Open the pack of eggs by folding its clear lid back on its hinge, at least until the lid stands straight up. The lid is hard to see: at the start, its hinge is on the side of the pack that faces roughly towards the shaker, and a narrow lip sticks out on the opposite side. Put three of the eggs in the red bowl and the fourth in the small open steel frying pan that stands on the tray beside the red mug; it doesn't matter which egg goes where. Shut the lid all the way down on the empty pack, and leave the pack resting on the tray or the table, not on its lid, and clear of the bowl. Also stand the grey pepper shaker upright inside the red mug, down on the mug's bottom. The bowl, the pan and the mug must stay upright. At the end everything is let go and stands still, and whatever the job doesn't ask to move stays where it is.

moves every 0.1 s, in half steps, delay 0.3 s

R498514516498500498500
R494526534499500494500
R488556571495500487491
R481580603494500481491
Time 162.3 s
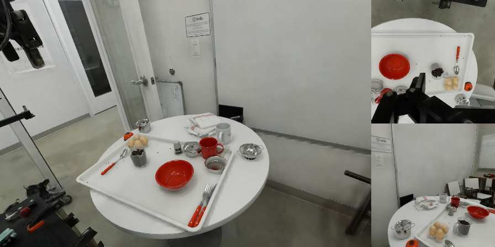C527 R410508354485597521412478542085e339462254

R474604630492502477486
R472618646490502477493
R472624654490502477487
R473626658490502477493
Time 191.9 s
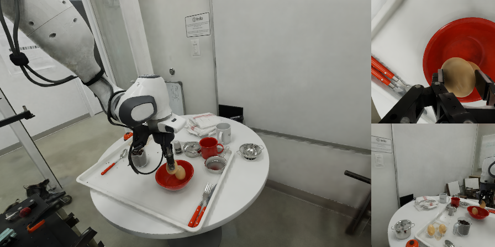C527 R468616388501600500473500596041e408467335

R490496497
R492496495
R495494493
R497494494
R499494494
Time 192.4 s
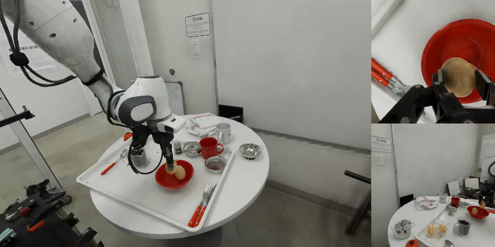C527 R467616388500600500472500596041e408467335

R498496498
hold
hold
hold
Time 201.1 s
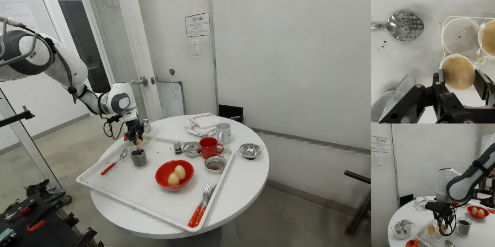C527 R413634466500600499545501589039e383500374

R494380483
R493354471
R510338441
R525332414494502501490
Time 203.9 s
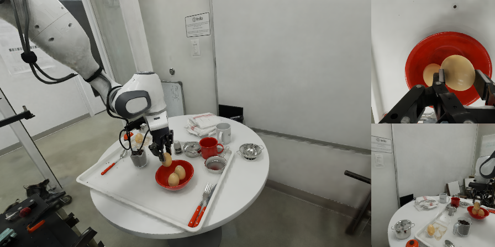C527 R462616400500600499549501587039e399469347

R496498496
R496498498
R496498498
R496496498
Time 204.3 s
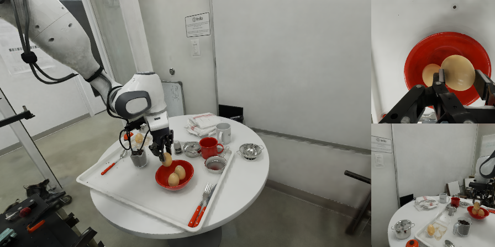C527 R462616400500600499548500588039e399469346

R498496498
R498496500
hold
hold
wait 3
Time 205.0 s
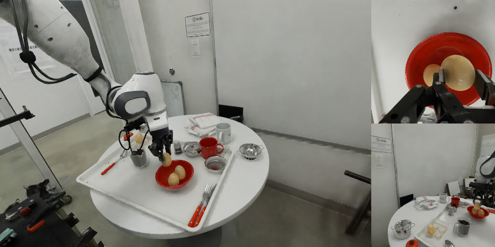C527 R462615400500600500548500588039e399469346

R502518502
R504534504
R508562505
R511588507
R513598507
R517596510
R521580514
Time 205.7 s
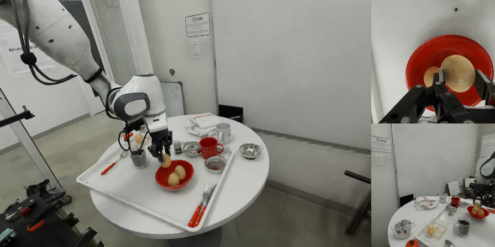C527 R461618400500600500549500587039e399470347

R520564516
R520544516
R518530516
R519522514502500500519
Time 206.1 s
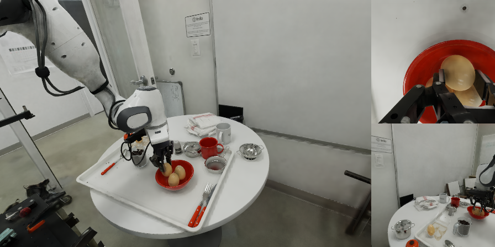C527 R460629399500600499549501587039e403476351

R517518514502500500519
R515516512500500500519
R509514507500500500512
R504510504
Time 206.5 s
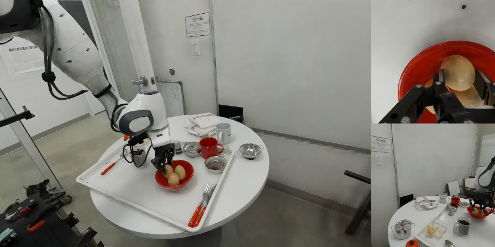C527 R461631400500600500549500587043e404479352

R500504500
hold
R498496498
R498494498
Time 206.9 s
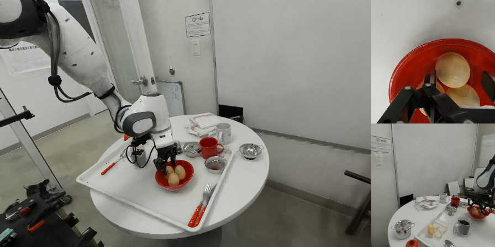C527 R463634401500600500549500587059e405481353

R498494498
R498494498
R498494498
R498494498
R496494498
R496494498
R493476493
R487456489
R483414490498498500500
R475378491498494502500
R455354521498476500500
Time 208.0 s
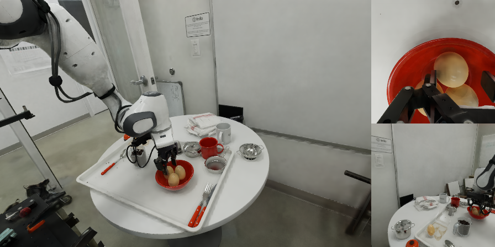C527 R464632402500600501549499587059e404479352

R436346550496460500500
R410382587496440498500
R394424611496426496500
R388468627496418496500
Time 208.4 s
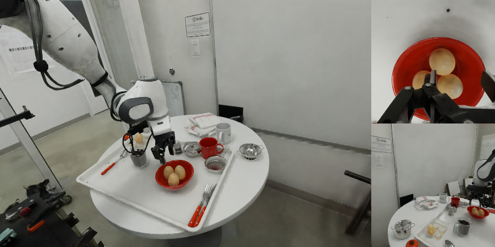C527 R461615407500600503541498591059e399472349

R391496637495414493500
R402510646495412493500
R411516653495410493500
R417520660497410494500
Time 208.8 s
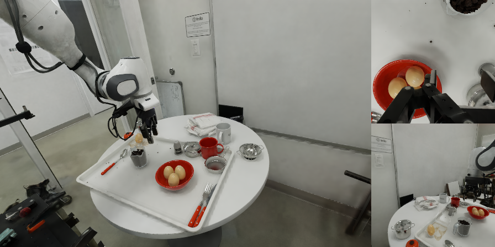C527 R446604424500600504509496599059e392466347

R418522664497410494500
R418524666497410492500
R417526670497412492500
R420554666497416492500
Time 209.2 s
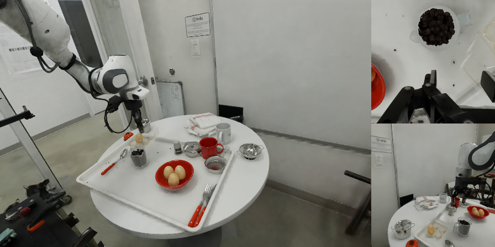C527 R429602445500600505464495593059e388470353

R424580661497418492500
R448620625497438492500
R472648594497456494500
R494642558497476494500
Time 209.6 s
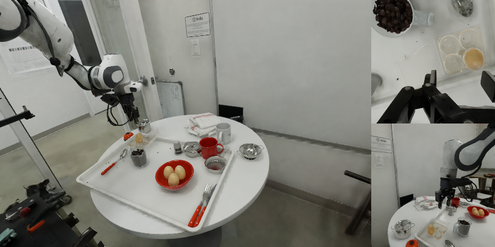C527 R413602468499600506427496568059e387481363

R506620537499488494500
R511578527499494494500
R509542525501496494500
R508520523501496494500
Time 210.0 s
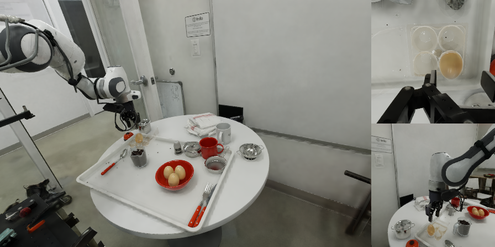C527 R407618479499600505414496551059e386497372

R506514517501496494500
R503516510499498494500
R501520506499498494500
R500520504
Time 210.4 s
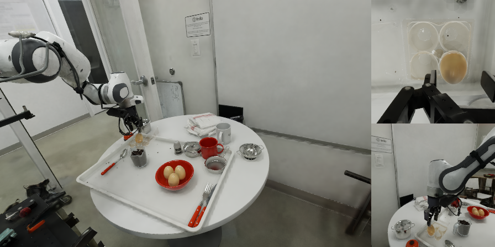C527 R408624481498600505413496550059e387504374

R500516504
R500508502
hold
R504496500
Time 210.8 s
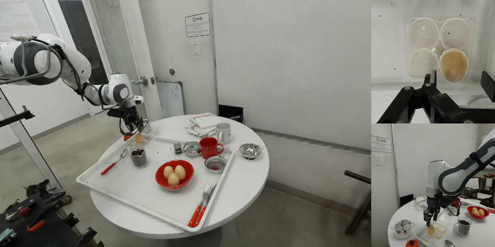C527 R408626482500600505412498548059e387506375

R504494498
R504496496
R502498496
R500498496
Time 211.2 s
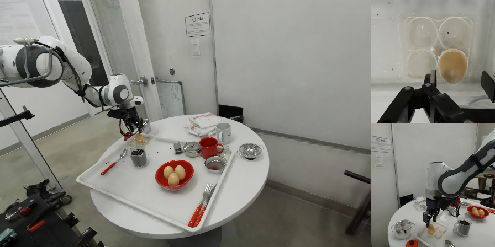C527 R408626483501600505413498549059e386507375

R498498496
R498498496
R498498496
R498498496
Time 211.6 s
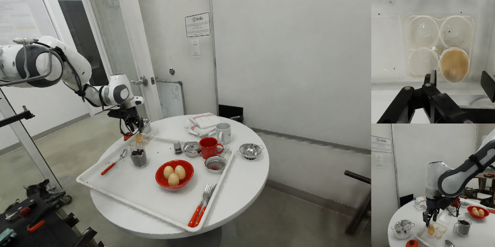C527 R408626483501600505413499549059e386507375

R498498496
R500508500
R500520502
R501534508
R503546512502500500500
R502552518
R504552523506500499500
R503538525506500499460
R503526525508500499460
R505516525508500499460
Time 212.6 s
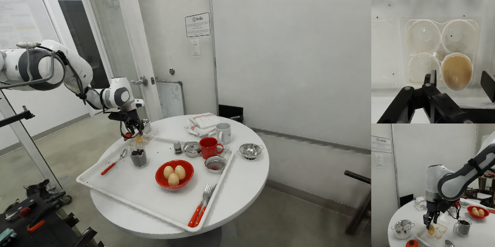C527 R408631482501600503413499549059e386510376

R506510523508500501460
R504490515506500501463
R501472508506500501463
R500446500506500501463
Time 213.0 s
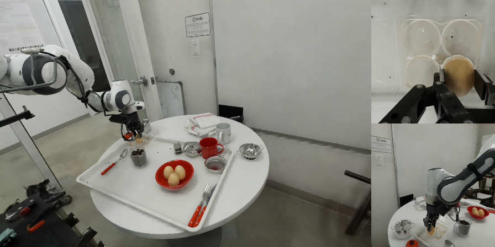C527 R408633482502600504413500549038e386513376

R497422490
R498384484
R499358476
R525342454
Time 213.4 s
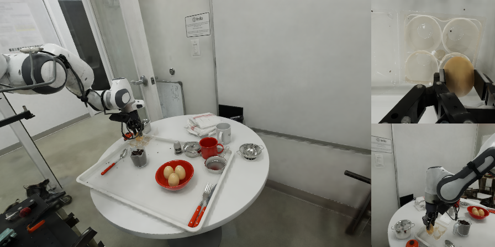C527 R409630484502600506413499549038e386511376

R548336431496498504490
R585370400494496503490
R611406379493494505490
R627452367493492505490
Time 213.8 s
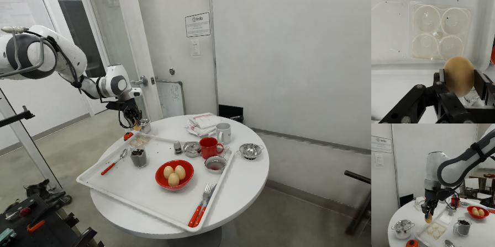C527 R411612486504600509413499549038e386499373

R633484361493490507490
R631500365495490508490
R628502373497488506490
R627500383500488504490
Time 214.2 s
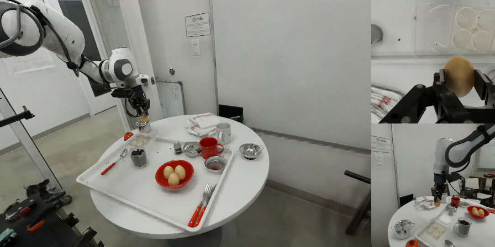C527 R434597470505600505413502549038e393486364

R627496389502488504490
R626494393504488504490
R628494395504488504490
R630494395504488504490
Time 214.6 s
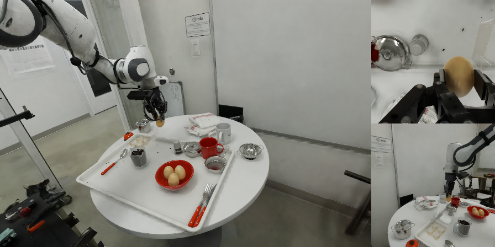C527 R454598455504600502411503546038e401483358

R630496397504490504490
R631496399504490504490
R635496406504488502490
R636512412502488504490
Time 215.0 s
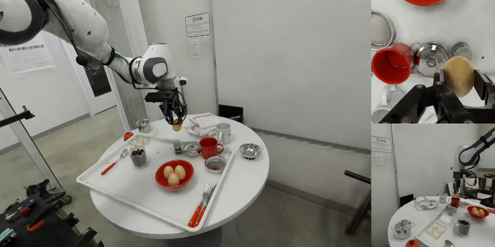C527 R477598438504600501410503544038e408482351

R636530416502488504490
R613564438502490504490
R591592457504490504490
R554596484504492504490
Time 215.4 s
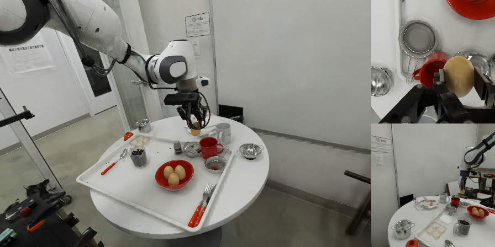C527 R498597421505600501409504541038e416484346

R530586505506494505490
R516554518506494503490
R514526522508494501490
R512508521508494501490
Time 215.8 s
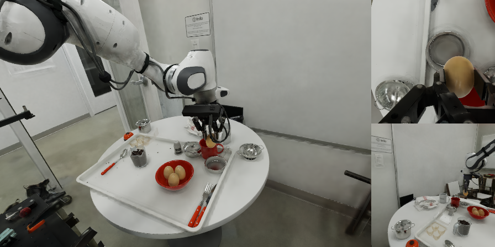C527 R511609410503600499408503539038e423493344

R510500519508496501490
R506502517508496501490
R504504515506496501490
R503506510506496501490
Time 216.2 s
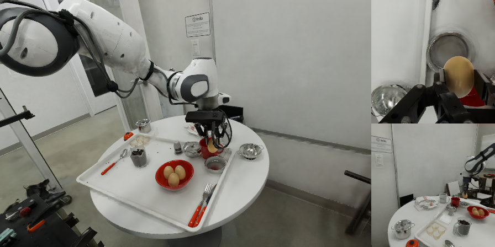C527 R512612411503600499408503539038e425497345

R503506508
R501506506
R502502502
hold
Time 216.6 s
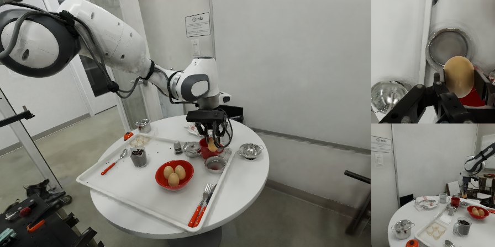C527 R512612413503600501407502537038e425497345

hold
hold
hold
hold
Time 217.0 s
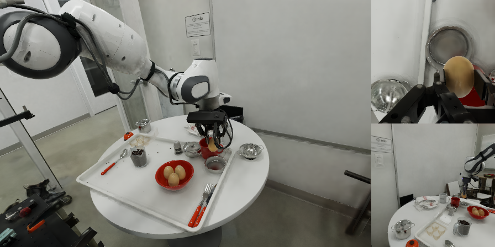C527 R513613413503600502407502537038e425498345

hold
hold
R500518498498500502490
R502536496
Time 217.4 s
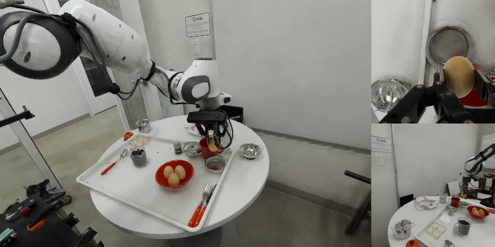C527 R513613413503600503407502537038e426499345

R505568494
R509594493496502504490
R513602495
R514598499
R514576503
R513554505
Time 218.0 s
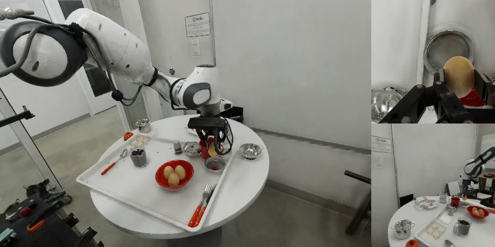C527 R512621412501600501407500537038e427503345

R513530507
R511512507
R510504505500500496521
R508502503500500498521
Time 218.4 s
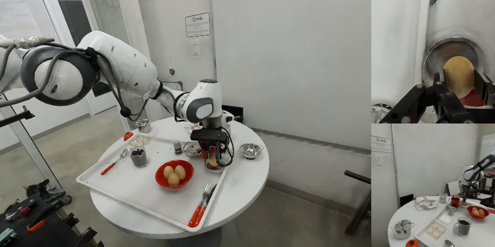C527 R512633411500600501407500538038e429512346

R504504500500500498521
R504504500498500498513
R502504500
R502504500
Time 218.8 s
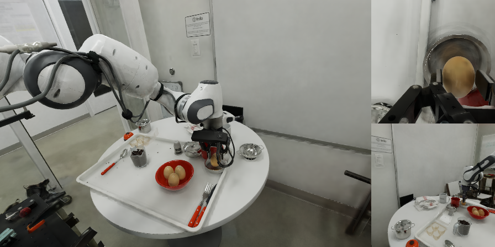C527 R513633412501600501407500538050e429513347

hold
hold
hold
hold
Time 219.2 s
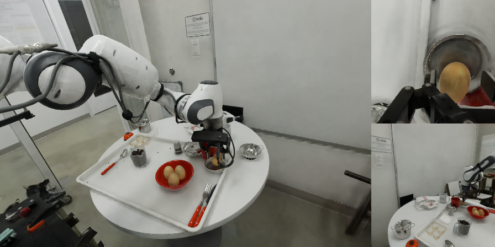C527 R513634412501600501407500538058e429514347

hold
hold
R496478496
R491458491
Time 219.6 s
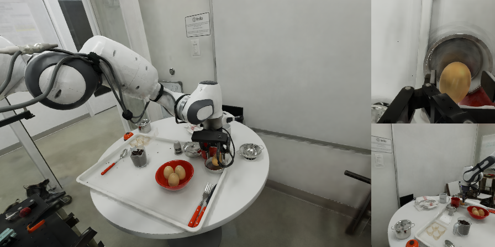C527 R514634412502600501407501537058e429514347

R487410491
R479364490500502504500
R443336506507504513500
R403326520510506521500
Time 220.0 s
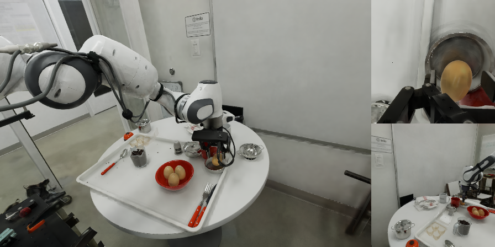C527 R515632413503600501407502537058e428512347

R352366547518508534500
R314412567524510541500
R295456577527510545500
R291482576529512547500
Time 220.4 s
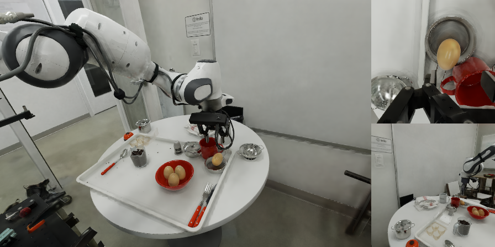C527 R513612418501600507408498539058e426501346

R297490577529512545500
R304488580532514544500
R308484582532512542500
R308482582534512540500
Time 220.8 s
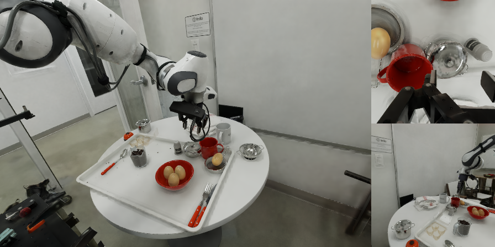C527 R487605434481596522413473542058e422491345

R327498572529508533500
R345518560523506527500
R386532536514502518500
R419540522511500511500
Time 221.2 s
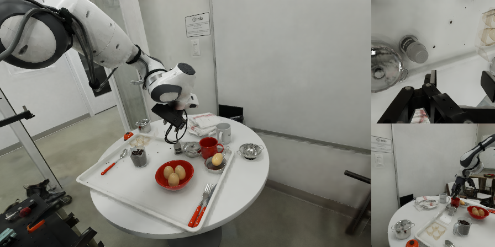C527 R458606452462582542427445542058e422490344

R453526507506498505500
R472510501
R480494500
R482484500
